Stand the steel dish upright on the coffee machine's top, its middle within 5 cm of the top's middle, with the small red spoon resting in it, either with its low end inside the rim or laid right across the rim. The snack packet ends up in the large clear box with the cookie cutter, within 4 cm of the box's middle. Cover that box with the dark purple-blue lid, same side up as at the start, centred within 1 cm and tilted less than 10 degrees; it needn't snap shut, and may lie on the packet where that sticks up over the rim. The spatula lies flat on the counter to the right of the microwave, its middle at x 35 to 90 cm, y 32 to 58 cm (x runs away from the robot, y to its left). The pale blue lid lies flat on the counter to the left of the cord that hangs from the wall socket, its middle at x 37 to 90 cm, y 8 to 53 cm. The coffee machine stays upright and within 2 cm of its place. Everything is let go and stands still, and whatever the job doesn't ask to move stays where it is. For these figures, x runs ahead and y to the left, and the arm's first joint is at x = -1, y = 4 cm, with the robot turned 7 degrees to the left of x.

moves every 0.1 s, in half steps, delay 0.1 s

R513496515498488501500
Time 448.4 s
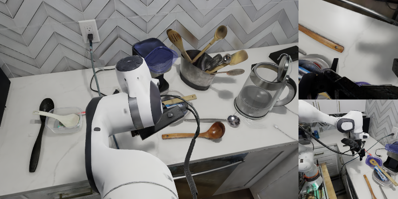C552 R507677351517598503414517452087e501592230

R525494529495476503500
R541490547493462505494
R551484565492454506494
R553482575492450506492
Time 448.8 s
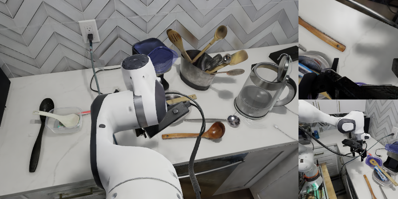C552 R511677353516599503420515442083e501592232

R552482581492448506500
R549482583490448507494
R549482583490446507500
R550480585492446506493
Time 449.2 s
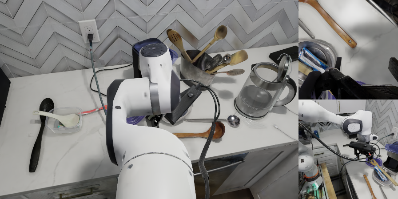C552 R519675362513599503437510423076e502591241

R551480582492446506500
R552478581492446506494
R551478579492446506500
R553478578490446507495
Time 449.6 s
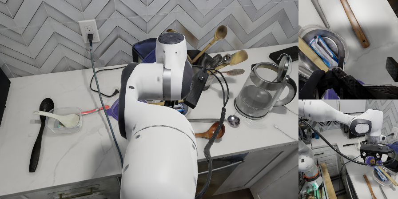C552 R527674372509600503460507409069e502590252

R552478576490446507500
R552476576490446507494
R553476578492446506500
R537480559493462505500
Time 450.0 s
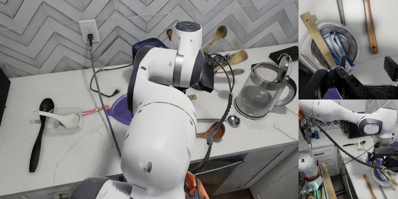C552 R534672380505600503482504402065e500591262

R536482555495464503500
R535484549495466503500
R535482546495466503500
R528484536495476503500
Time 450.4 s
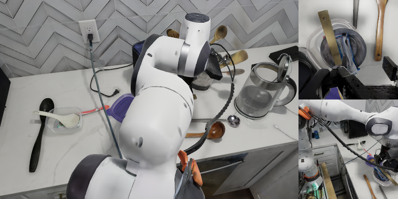C552 R540671388503600502504502400061e498594273

R525484531495480503494
R521486529496480505494
R520484528498482504495
R518486526498484504500
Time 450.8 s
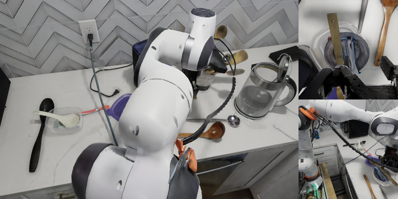C552 R543670392502600501514501401055e498596279

R516486523498484504500
R516486523498484504500
R516486523498486504500
R513488518498488504500
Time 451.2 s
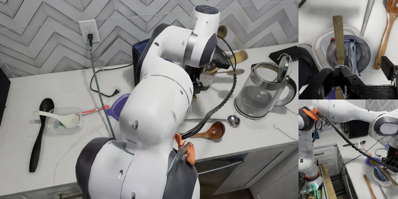C552 R545669394502600501521500402055e498598282

R508488514498492504500
R503490510498494504500
R501490509
R500490507
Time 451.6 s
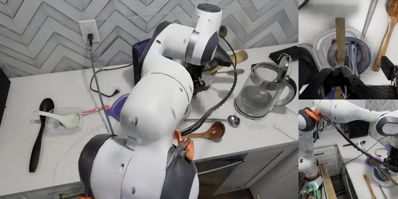C552 R546669396502600500525500403055e498599285

R502490506
R502490506
R501494504
hold
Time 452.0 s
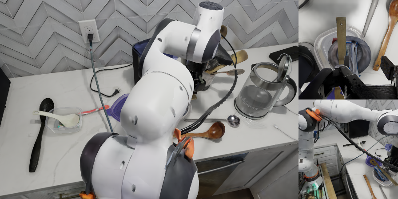C552 R547668396500600500526500403055e498600286

hold
hold
hold
hold
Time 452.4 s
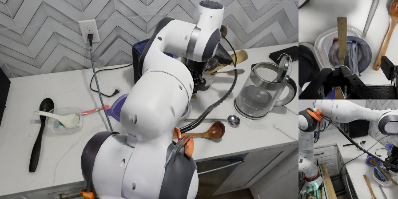C552 R546668397500600500526500403055e499600287

hold
R507526510500500510500
R511552522498498518500
R517562527497498520500
R524576534497498520500
R524582541497498520500
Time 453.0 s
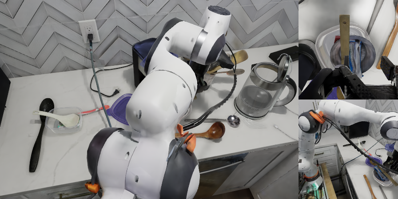C552 R547674399491600500526502404055e501603291

R524586544495496521500
R520562535496496515500
R520562535499498508495
R516560533500498503495
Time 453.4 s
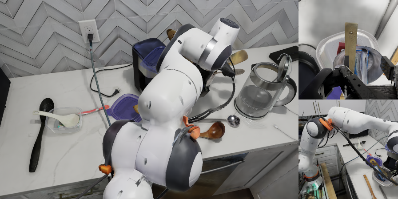C552 R550686403480598498527503404055e505610300

R510558532
R511554529
R508548526
R508540521
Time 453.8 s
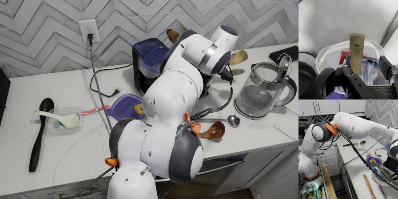C552 R551695406478597496528502404050e507615305

R504532517
R505524514
R504522512
R504520509
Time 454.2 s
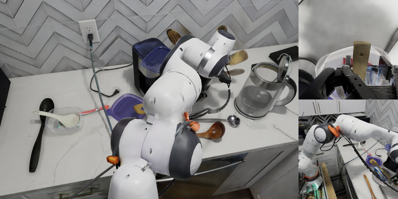C552 R551700407478597495528502404050e507617307

R503522508
R502524506
R501520504
R502514503
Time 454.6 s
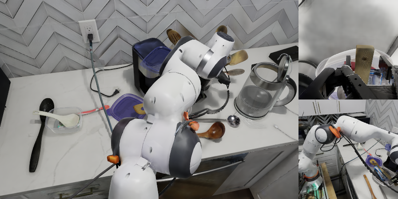C552 R551703408478598495528502404050e507618308

R501510502
R501506502
R501504502
R503504500
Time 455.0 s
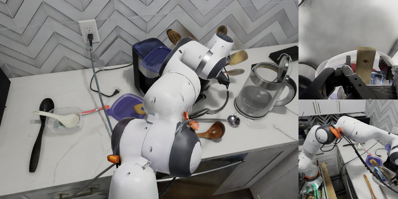C552 R551704408479598495528502404050e507619308

hold
R498500497
R495496496
R494494495
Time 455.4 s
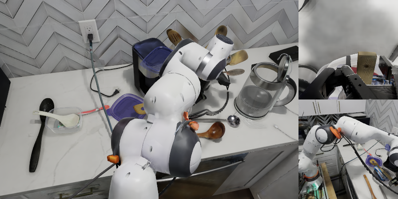C552 R552705409480598497528503404050e507618308

R495494496
R495496496
R499498498
hold
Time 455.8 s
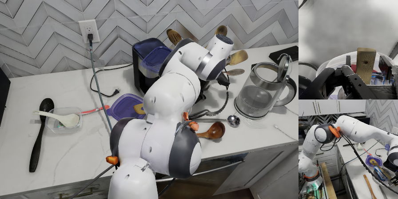C552 R551704409479598498528504404050e506617307

hold
R503502500
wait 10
R503502500500500500460
R503502500500500500460
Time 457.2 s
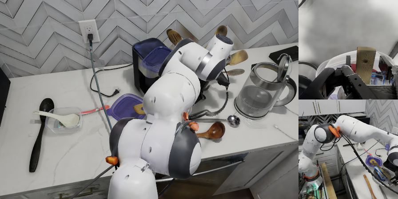C552 R551704408479598498528504404049e506617307

R503502500500500500460
R503502500500500500462
R503502500498500501472
R503502500498500501475
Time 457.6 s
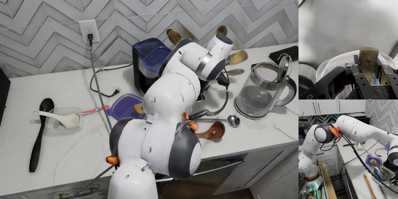C552 R551704408479598498528504404025e506617307

R503502500498500501475
R503502500498500501475
hold
hold
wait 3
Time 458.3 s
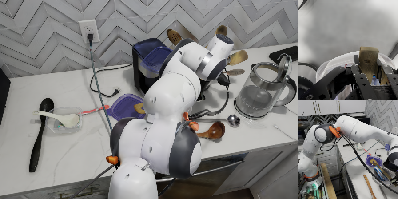C552 R551704409479598497528503404025e507617307

hold
hold
hold
hold
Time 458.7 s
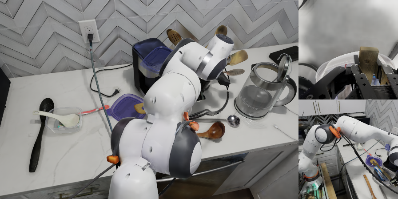C552 R551704409479598497528503404025e507618308

R496490505
R494478512
R494446512
R494416509
R499386478502510499490
R505370445502518499490
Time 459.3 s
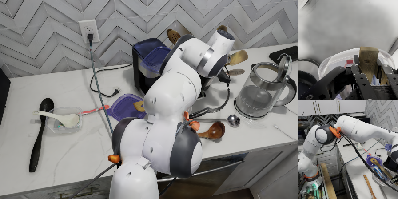C552 R551699409478598496529503404025e507618307

R489372408502528499490
R467378381502532499490
R430414383500530500490
R400446397500526500490
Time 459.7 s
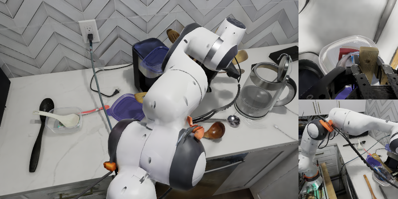C552 R554685403480598499519503402025e507611301

R386476414500524500490
R409494437502518499490
R412502442504518499490
R414502444504518499490
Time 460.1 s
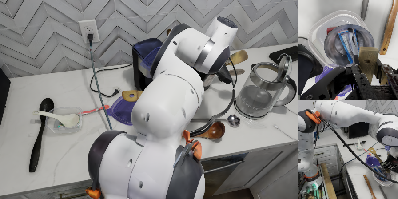C552 R540677392479598499507501400025e501600285

R406498439503520498490
R419494447505514497490
R414492448506514498490
R410492446506516498490
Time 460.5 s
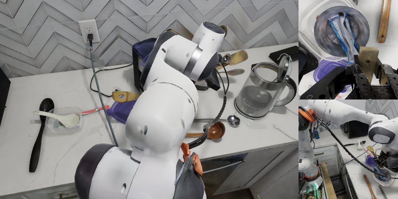C552 R530678387479598500499500400025e499595276

R404494441506518498490
R421494448505514497490
R419494447506514498490
R416494447506516498490
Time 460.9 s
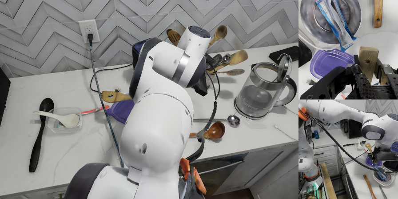C552 R518677382479598501491499400025e499592267

R406496444507520495490
R424496451507514495490
R418496450507514495490
R417496448508516497490
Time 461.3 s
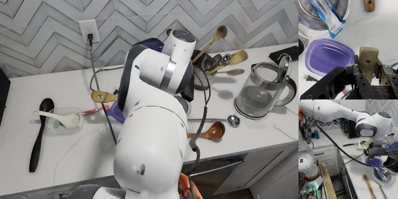C552 R509677378479598502484499401025e499591260

R409498447508520497490
R426498454508516497490
R425498453507516495490
R422500452507518495490
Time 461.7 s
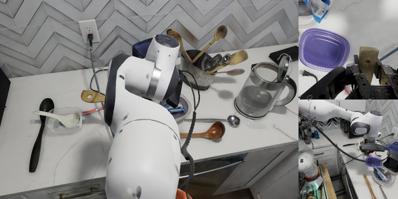C552 R497676374479598504476499403025e499590253

R413502449507520495490
R427502456507514495490
R426502454508516497490
R424502456508518497490
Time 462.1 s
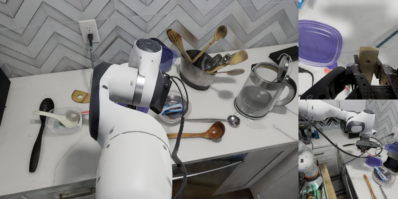C552 R484676369480598505468498405025e498590247

R415502452508520497490
R429502459508516497490
R427502459508516497490
R425504460508520497490
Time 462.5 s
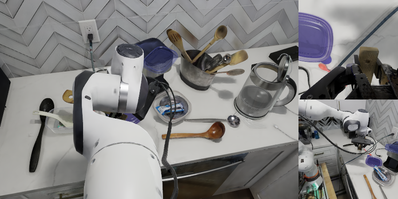C552 R473677365481598506460498408025e497590243

R416506457508522497490
R432504463508518497490
R428504460508518497490
R426504462508520497490
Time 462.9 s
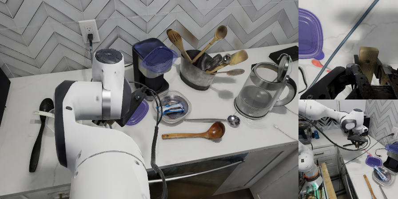C552 R463677361482598507452498412025e497590240

R415506460508524497490
R431506465508518497490
R430506466509518499490
R428506468507520500490
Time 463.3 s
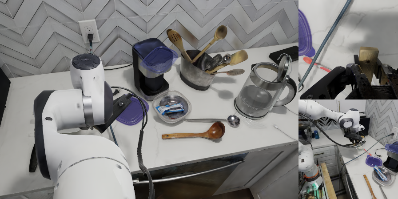C552 R450678357485598508443498418025e495590239

R419508465507524500490
R434506469507520500490
R429508469507520500490
R426510472507522500490
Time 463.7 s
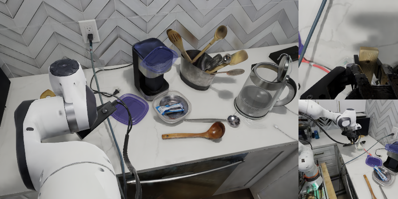C552 R439679354486599510436498423025e493590238

R414514472507524500490
R429512476507520500490
R426512479506520498490
R423510481506522498490
